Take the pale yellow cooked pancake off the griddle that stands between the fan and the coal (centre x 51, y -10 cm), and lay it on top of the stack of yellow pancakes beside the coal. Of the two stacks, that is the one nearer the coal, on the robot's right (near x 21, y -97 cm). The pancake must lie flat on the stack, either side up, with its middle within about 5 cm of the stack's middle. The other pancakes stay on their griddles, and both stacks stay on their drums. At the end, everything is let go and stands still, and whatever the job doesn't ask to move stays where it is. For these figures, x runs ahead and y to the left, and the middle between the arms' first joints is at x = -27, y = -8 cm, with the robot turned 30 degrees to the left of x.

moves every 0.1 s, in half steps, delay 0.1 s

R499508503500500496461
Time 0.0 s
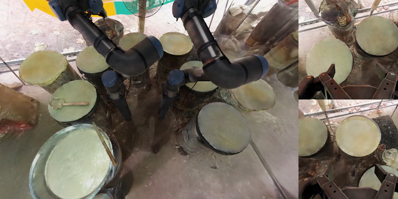C564 R567619475499588547600499504088 L412619469498588547600499505087

R497518503500500491461
R495540509502498479462
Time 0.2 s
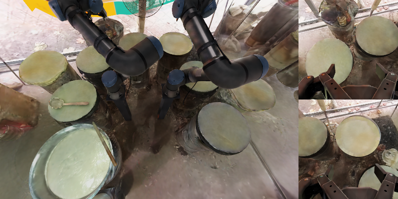C564 R567620475500588547600498504079 L412619469498588547600499505087

R494556511502498471478
R491584519505496456493
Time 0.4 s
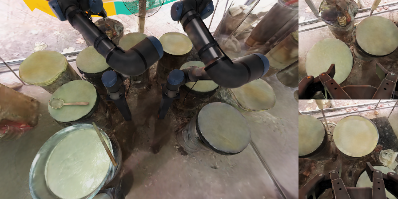C564 R566623476506588547600491504052 L412619469498588547600499505087

R488598523506498449500
R486618528506496438500
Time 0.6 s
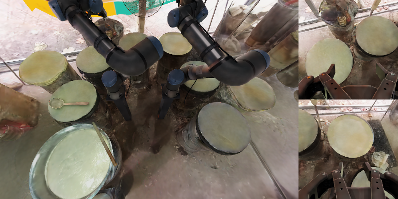C564 R565631477518586548597477505049 L412619469498588547600499505087

R484624529506496434500
R485632531507496431500
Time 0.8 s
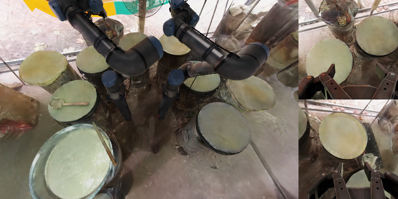C564 R564642480534580550591458505049 L412619469498588547600499505087

R483630531509496431500
R483630531507496431500
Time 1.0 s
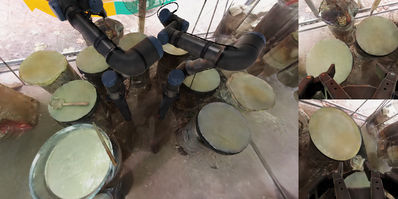C564 R563654483550569552579439505049 L412619469498588547600499505087

R482630530506494430500
R482630530507496431500
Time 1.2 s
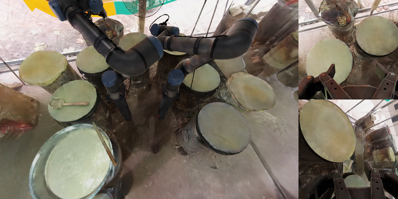C564 R561666485563555555564423505049 L412619469498588547600499505087

R482630530507494431500
R482622530507496436500
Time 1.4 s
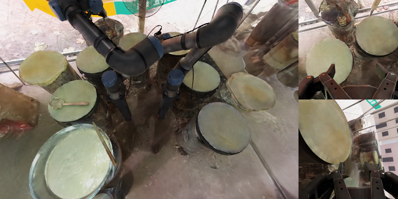C564 R560678488573539557545411504049 L412619469498588547600499505087

R483614527506496438500
R484592523505498452500
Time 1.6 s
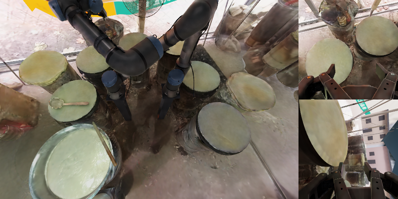C564 R559689491578522558526403503049 L412619469498588547600499505087

R487576519504496459500
R492548512502498475500
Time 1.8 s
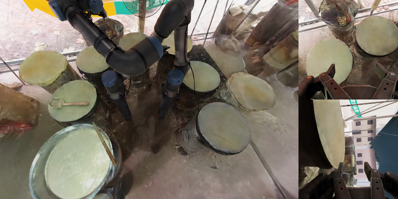C564 R557698493580509559510401501049 L412619469498588547600499505087

R495534509503498481500
R497514503501500493500
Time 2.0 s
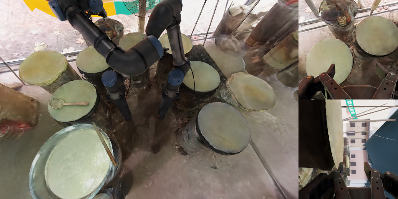C564 R556702494580502560502400501049 L412619469498588547600499505087

R499508503
hold
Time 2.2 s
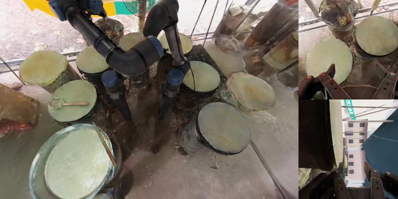C564 R556703494580500560499400500049 L412619469498588547600499505087

hold
hold
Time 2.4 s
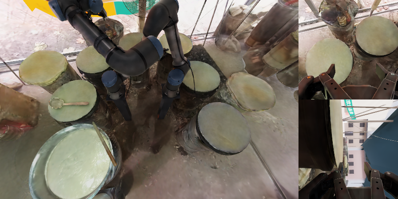C564 R556703494580500560499400500049 L412619469498588547600499505087

R500490500500502504460
R499480498501502506460
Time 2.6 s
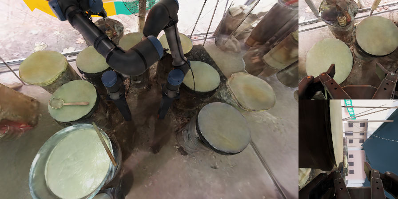C564 R556703494580500560500400500048 L412619469498588547600499505087

R502456499502506514460
R503438503504508520469
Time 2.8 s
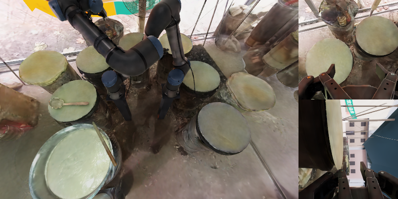C564 R556701494581502559502400500024 L412619469498588547600499505087

R514412522506512533484
R525400537505514537494
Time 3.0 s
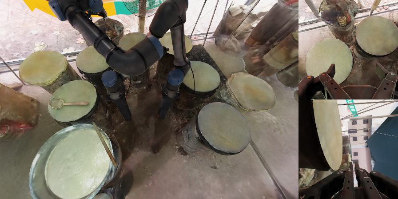C564 R557695495582507557510400498004 L412619469498588547600499505087

R544400570507516545500
R556412591508518547500
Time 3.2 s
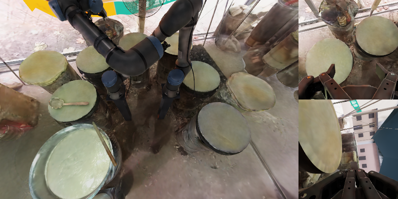C564 R559686499583517553522403496000 L412619469498588547600499505087

R571436615508518549500
R574454623508518549500
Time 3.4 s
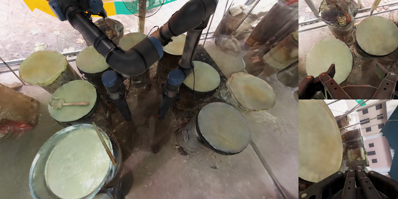C564 R565678508583528549537407492000 L412619469498588547600499505087

R578478627508518547500
R578490627506518548500
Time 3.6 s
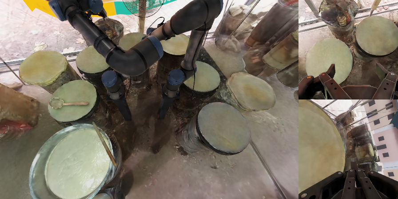C564 R572674519580540545550415487000 L412619469498588547600499505087

R579510629506518548500
R577518630507518550500
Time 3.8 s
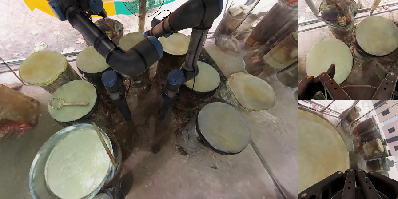C564 R579674531575551541562423482000 L412619469498588547600499505087

R574532629508518549500
R574538627508518549500
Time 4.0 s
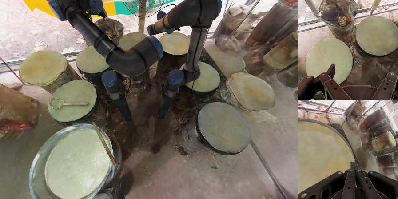C564 R586676543569561539572435476000 L412619469498588547600499505087

R572552623508518549500
R571560622507520550500
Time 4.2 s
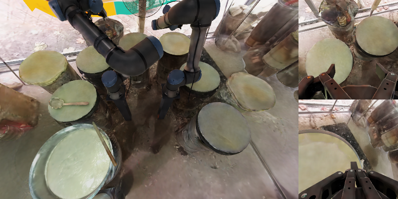C564 R592679555561571537579447470000 L412619469498588547600499505087

R568576614507520550500
R564584610507520550500
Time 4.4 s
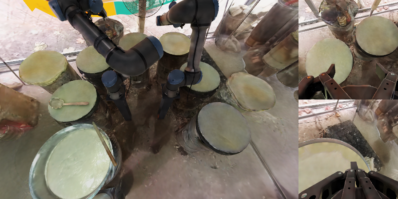C564 R599685566551579535585461464000 L412619469498588547600499505087

R554596592508516547500
R544598579508516542500
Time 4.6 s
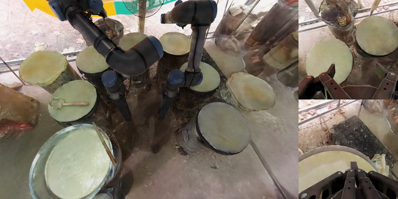C564 R605693576540585534587476458000 L412619469498588547600499505087

R527592551506512534500
R518580536504512529500
